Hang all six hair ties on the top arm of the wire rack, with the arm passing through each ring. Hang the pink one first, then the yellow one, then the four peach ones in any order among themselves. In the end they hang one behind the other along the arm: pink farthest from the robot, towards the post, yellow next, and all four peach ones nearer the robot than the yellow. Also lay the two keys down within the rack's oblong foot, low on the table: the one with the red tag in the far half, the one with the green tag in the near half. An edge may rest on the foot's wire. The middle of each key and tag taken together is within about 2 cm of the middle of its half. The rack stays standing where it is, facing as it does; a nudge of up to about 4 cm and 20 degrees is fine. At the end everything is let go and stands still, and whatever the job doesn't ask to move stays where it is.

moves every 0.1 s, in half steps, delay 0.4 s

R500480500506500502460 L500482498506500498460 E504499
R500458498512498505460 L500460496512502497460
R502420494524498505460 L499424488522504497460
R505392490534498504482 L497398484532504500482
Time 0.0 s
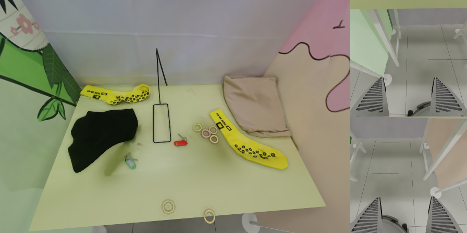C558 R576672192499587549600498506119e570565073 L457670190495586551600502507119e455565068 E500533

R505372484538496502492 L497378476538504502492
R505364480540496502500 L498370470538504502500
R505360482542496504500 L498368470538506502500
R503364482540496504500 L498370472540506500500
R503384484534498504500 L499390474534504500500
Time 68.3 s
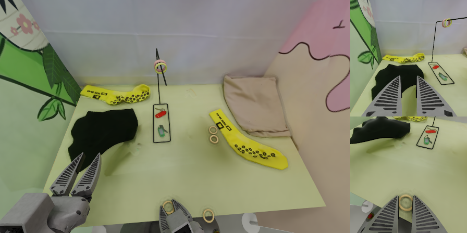C558 R503643251473581552589500546033e572555142 L446610282500541591600500500037e446545123 E500554

R499388580543506520490
R499390584543506520490
R501396588543508520490
R499396594545510519490
R500394600547514519490
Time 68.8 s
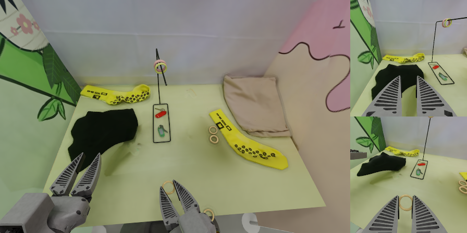C558 R503618265465558573590500544033e582551137 L446610282500541591600500500037e446545123 E500554

R496392602547516519490
R494394600545516517490
R495394596543518516490
R495408582537516512490
R494420568533512510490
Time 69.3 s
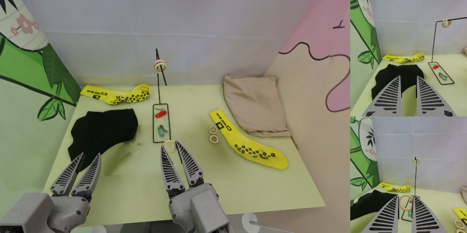C558 R503593288466520592594499535033e581554142 L446610282500541591600500500037e446545123 E500554

R495442548524508507490
R494456532516506505490e466510534
R495474516508502502490
R502486508
R504492504
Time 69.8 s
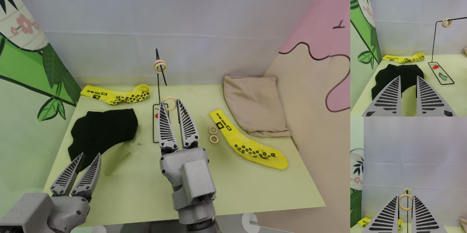C558 R502573307478487597597499523033e568562157 L446610282500541591600500500037e446545123 E500554

R504492504
R504492504
R504492504
R502494502
R502496502
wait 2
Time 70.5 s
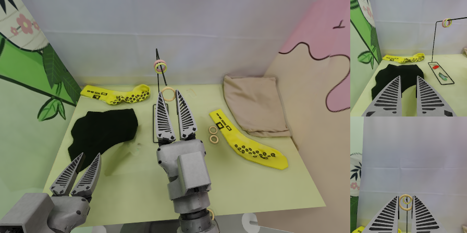C558 R501569309479482596598499521033e565563161 L446610282500541591600500500037e446545123 E500554

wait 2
R497500512
R495500524
R492508538
R489514547
R489516551
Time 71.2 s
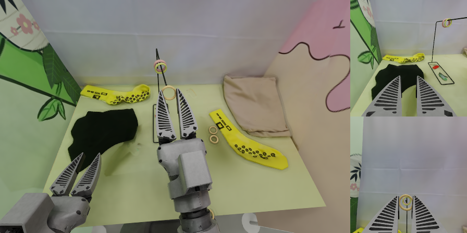C558 R501569310479481596598499521033e565563162 L446610282500541591600500500037e446545123 E500554

R489516551
R489514551
R487508553
R487506551
R489508549
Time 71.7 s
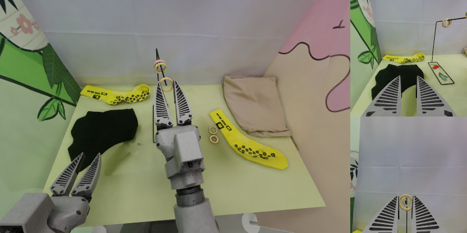C558 R499571320479482596598499521032e561564170 L446610282500541591600500500037e446545123 E500554

R492506540
R492504528
R495502514
R498502506
hold
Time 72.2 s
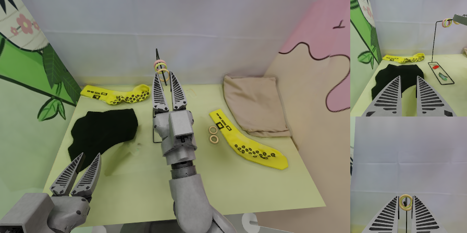C558 R497574332479481596598499521032e556565182 L446610282500541591600500500037e446545123 E500554

hold
hold
hold
hold
hold
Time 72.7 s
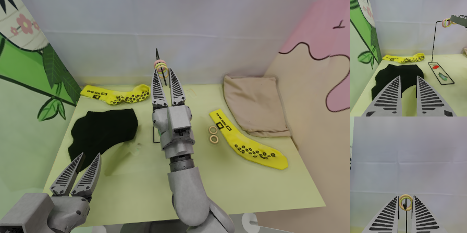C558 R496574335479481596598499521032e555565185 L446610282500541591600500500037e446545123 E500554

hold
R500502500500500502526
R500502500500500500526
R503512486500500500517
R505526474
R517550445490500497500
R523566421480500495500
R534582398468500492500
R543588386460500492500
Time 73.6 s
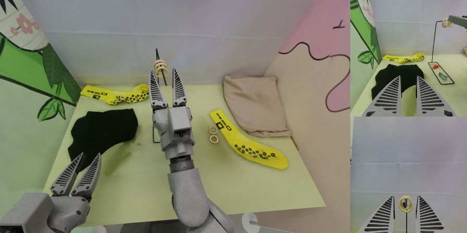C558 R496575334480481596598500521056e555564183 L446610282500541591600500500037e446545123 E500554

R547586378457498489500
R549582377457498489500
R551580375457498489500
R549578375457498489500
R549576375457498489500e529442408
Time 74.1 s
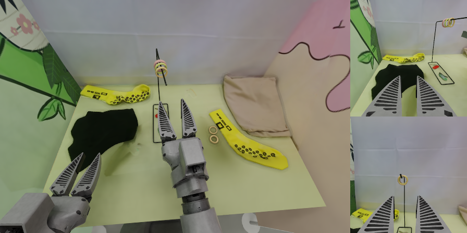C558 R504589313479503598598500521056e565562161 L446610282500541591600500500037e446545123 E500554

R549574375457498489500e523440417
R549574373456500491500
R551570373458498492500
R551572375458498492500
R549572375457498489500
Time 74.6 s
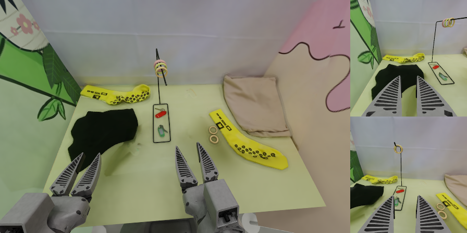C558 R517606285480539590598499522056e576551137 L446610282500541591600500500037e446545123 E500554

R549572383459498490500
R548570389460498492500
R537566410466500492500
R528562429472500494500
R518548459486500497500
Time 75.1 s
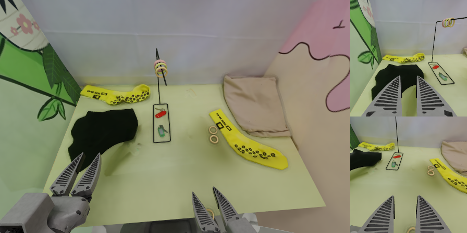C558 R531623256484569570597500522056e580540124 L446610282500541591600500500037e446545123 E500554

R507538480
R503522490
R502508494
R502502496
R502502496
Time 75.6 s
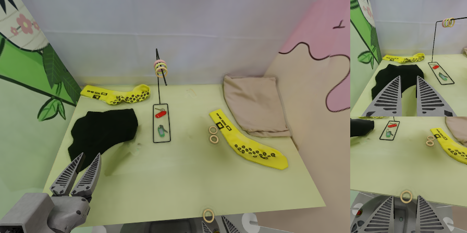C558 R539637240487583554597500523056e579538123 L446610282500541591600500500037e446545123 E500554

R502502496
R502502498
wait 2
R497506510
R495510524
R492518530
R490524527
R491522516
R491516510
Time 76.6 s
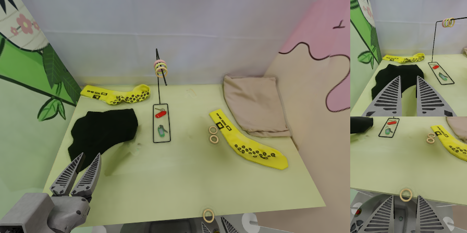C558 R539639240488584554597500523056e579539123 L446610282500541591600500500037e446545123 E500554

R490508505
R490502503
R492500502
R492502502
R492502502
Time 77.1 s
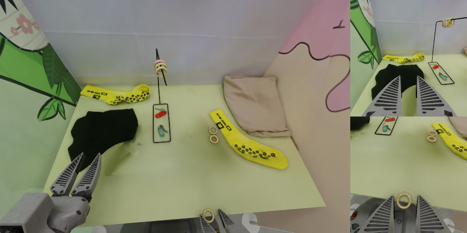C558 R539644244488584553597499523056e577543127 L446610282500541591600500500037e446545123 E500554

R492502504
R500500500 B500500500
R500500500
R498492500
R498492498
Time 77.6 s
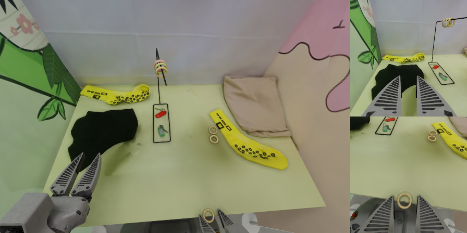C558 R539645244488584553597499523056e577543127 L446610282500541591600500500037e446545123 E500554

R498496498
R498500496
hold
hold
R494502500498500498500
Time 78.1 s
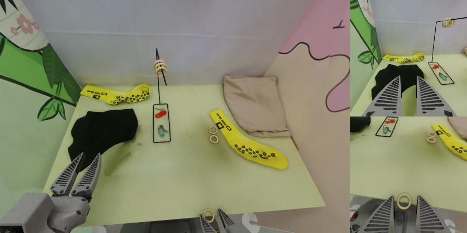C558 R539644244488583554597500523056e577543127 L446610282500541591600500500037e446545123 E500554

R490504501496500498500
R490500505498500500465
R494498506500500500465
R496500504500498500483
R498500504500500500493
R498498502500500502493
R498500502500500502493
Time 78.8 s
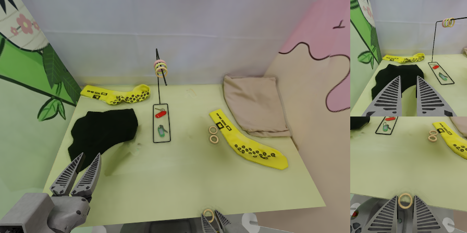C558 R538644244489584552597499523034e576544128 L446610282500541591600500500037e446545123 E500554

R496482504504498500490
R494464508506498500490
R485438523518498505490
R478420537528496508490
R463406554533494510490
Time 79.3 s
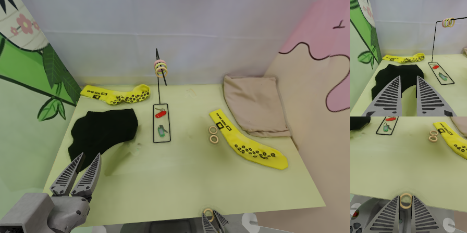C558 R538644245488584552597499523029e577544128 L446610282500541591600500500037e446545123 E500554

R454402567537494510490
R449402577541494512490
R449408579541494512490
R447410585539496512490
R447408591541500512490
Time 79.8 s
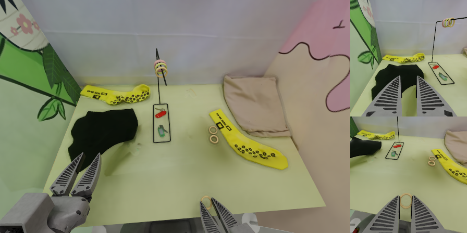C558 R532625255482571568597499526029e582540125 L446610282500541591600500500037e446545123 E500554

R446408595541502512490
R448408597541502512490
R450406599543504513490
R450406599543506513490
R452408595541506510490
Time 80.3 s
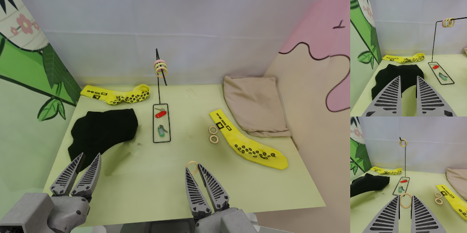C558 R518603275474540588596500529029e583544130 L446610282500541591600500500037e446545123 E500554

R457410592539508510490
R465420578533506510490
R472430565528504508490
R482448543520504505490
R488462529514502505490
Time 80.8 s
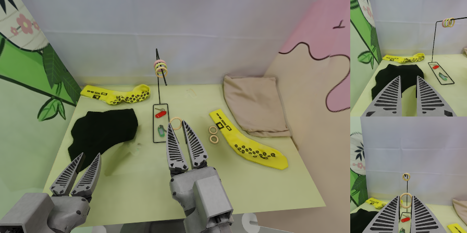C558 R506582298476505597597499525029e573556145 L446610282500541591600500500037e446545123 E500554

R493478514508502502490
R498488506
R498494500
R498494500
R498494500
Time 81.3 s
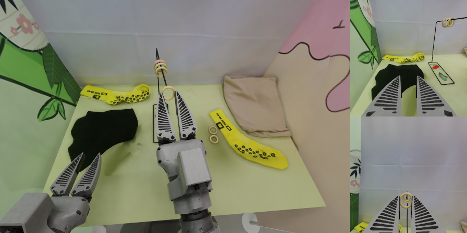C558 R501570310479487597598499521029e564562158 L446610282500541591600500500037e446545123 E500554

R498494500
hold
hold
hold
hold
hold
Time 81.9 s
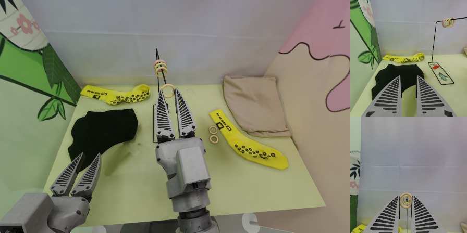C558 R500569310480486597598499520029e563562159 L446610282500541591600500500037e446545123 E500554

R499504510
R499506518
R496508532
R496510542
R495512546
R495516546
R495514548
R493512548
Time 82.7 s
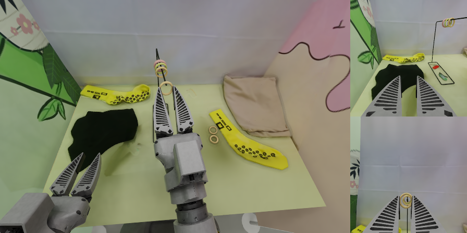C558 R499570314479486597598499521029e562563163 L446610282500541591600500500037e446545123 E500554

R493508546
R495508544
R498506534
R499504526
R501502514
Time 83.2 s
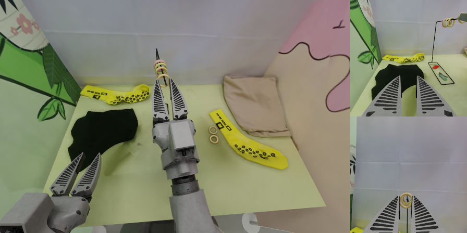C558 R497574325479486597598499521029e558564173 L446610282500541591600500500037e446545123 E500554

R504500506
R506502504
R506502504
R504502502
R504502502
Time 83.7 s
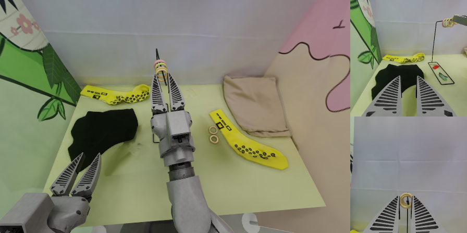C558 R496575330479485597598499521029e555565179 L446610282500541591600500500037e446545123 E500554

R504502502
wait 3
R500502500500500500530
R500502500500500500530
R505518488500500500519
R511532477
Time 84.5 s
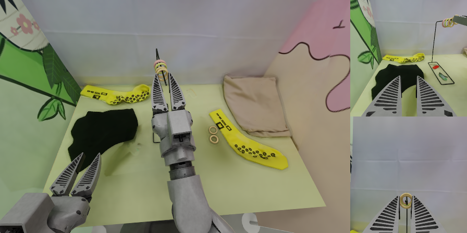C558 R496575331480485597598499520028e555565179 L446610282500541591600500500037e446545123 E500554

R534566460480500497500
R551590447462502492500
R574608440449502487500
R588614439445502487500
R598608442443502489500
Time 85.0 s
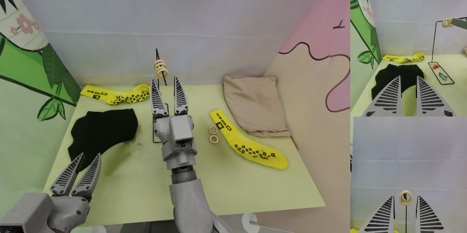C558 R498579328480487597598500520056e557564176 L446610282500541591600500500037e446545123 E500554

R599606446443502489500
R601600452445502489500
R603598458445502489500
R600596464445502489500
R596590473446502491500
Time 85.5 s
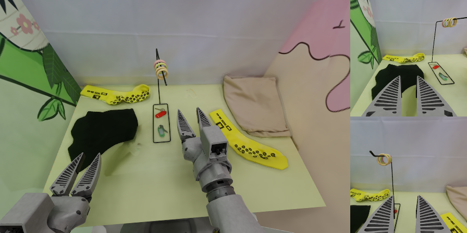C558 R520603317483532593598501517056e567563161 L446610282500541591600500500037e446545123 E500554

R575578486456502493500
R556570495462500494500
R532554502478500497500
R516536509492500498500
R506522504
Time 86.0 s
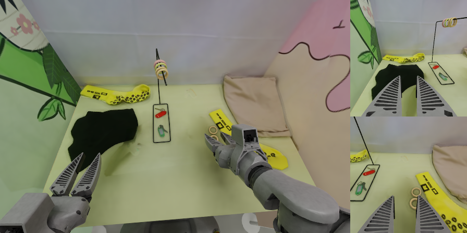C558 R547628308490573568599500514056e569565171 L446610282500541591600500500037e446545123 E500554

R502506504
hold
hold
hold
hold
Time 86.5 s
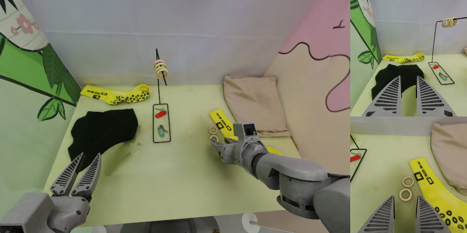C558 R553638308492582557599500514056e569566182 L446610282500541591600500500037e446545123 E500554

hold
R497504512
R495508524
R494514530
R494518528
R497518518
R499514510
R500510504
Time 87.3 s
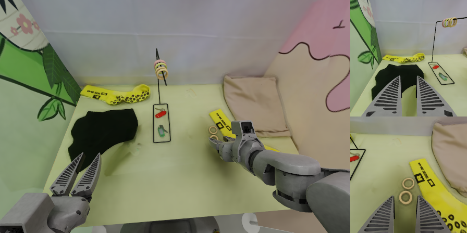C558 R553640311492582557599500514056e569566185 L446610282500541591600500500037e446545123 E500554

R500506502
R500506502e514500507
R500504500e516500507
R506502500
R500502500
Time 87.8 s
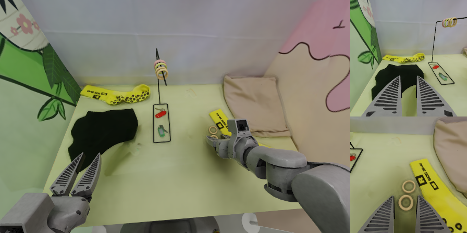C558 R552644314492582557599500514056e569566187 L446610282500541591600500500037e446545123 E500554

R498502500498500500465
R498502500498500500465
R498502496498500500483
R498504496498500500493
R498504496498500500493
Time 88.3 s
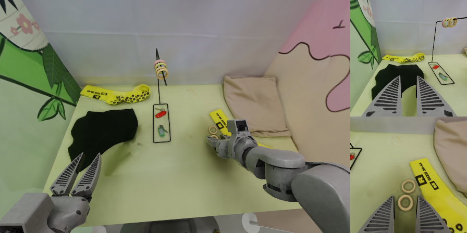C558 R552644315492582557599499514047e571566188 L446610282500541591600500500037e446545123 E500554

R498502496500500500493
R496484496504500502490
R494468498506498502490
R482438499520496503490
R470416498532492504490
R448404493542490506490e540490400
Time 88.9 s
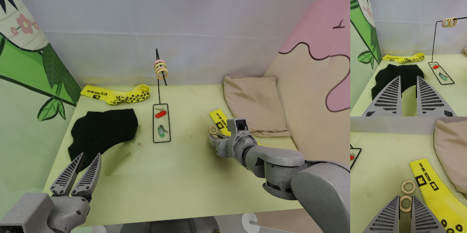C558 R552644315492582557599500514029e571566187 L446610282500541591600500500037e446545123 E500554

R436398490546490509490
R431398486546492509490
R425398488547494511490
R421398487547496511490
R423400488545498511490
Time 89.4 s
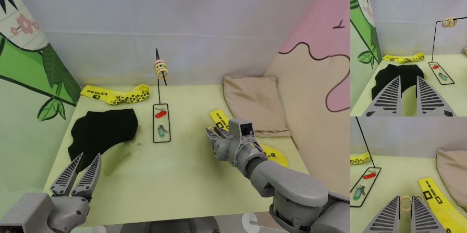C558 R542624315484564575598500520029e576565173 L446610282500541591600500500037e446545123 E500554

R422400490545500513490
R422398492547502513490
R426400492545504513490
R430396498545504513490
R446406501539504510490
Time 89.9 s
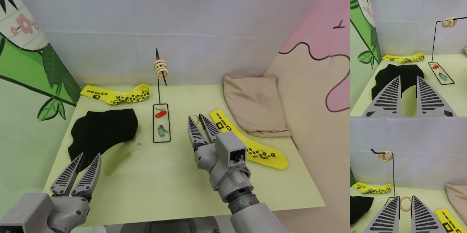C558 R521598312476527593597499525029e577561156 L446610282500541591600500500037e446545123 E500554

R460416502532504508490
R476436501522502505490
R488454501516502505490
R496472502510502503490
R498484502
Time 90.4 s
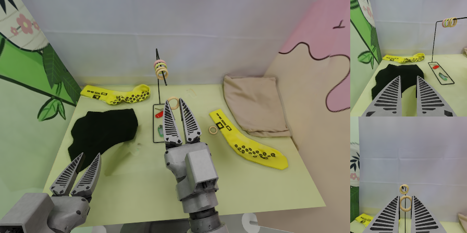C558 R503576310478491597598499522029e568562158 L446610282500541591600500500037e446545123 E500554

R500490500
R500490498
R500490498
R500490500
R500494500
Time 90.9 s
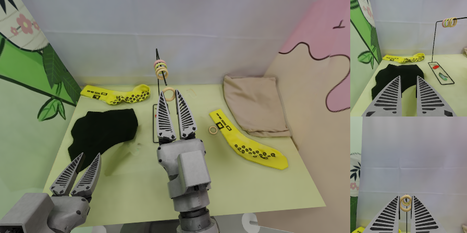C558 R501570310480482596598500521029e565563161 L446610282500541591600500500037e446545123 E500554

R500496500
hold
hold
hold
R497498512
R495496522
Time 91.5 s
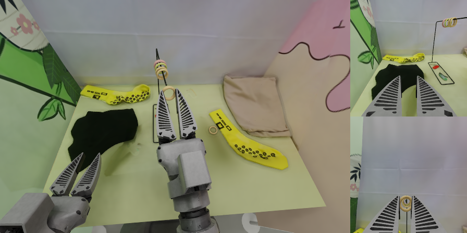C558 R501569310480481596598500521029e564563162 L446610282500541591600500500037e446545123 E500554

R492502536
R491510546
R493516550
R493520552
R491518550
R491514548
R494508538
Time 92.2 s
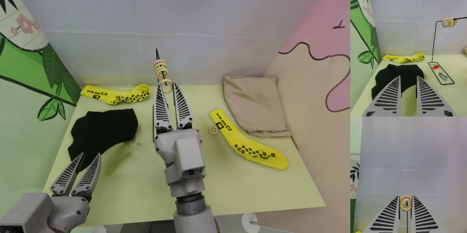C558 R499569317479481596598499521028e562564167 L446610282500541591600500500037e446545123 E500554

R498504528
R501502516
R502500506
hold
hold
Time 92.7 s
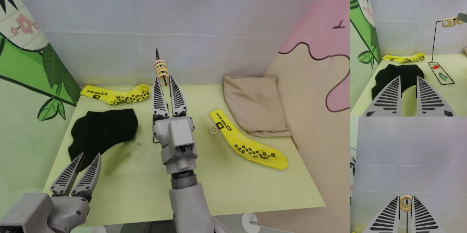C558 R497573327479481596598499521028e558565177 L446610282500541591600500500037e446545123 E500554

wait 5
R500502500500500500530
R500502500500500500530
R506518492500500500519
R511532485
R523550479488488497500
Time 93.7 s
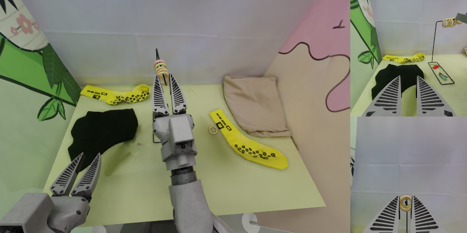C558 R497573328479481596598499521033e557565179 L446610282500541591600500500037e446545123 E500554

R531560476476476495500
R546572475469470486500
R551576477465466482500
R557574479465464480500
R557572481467462478500
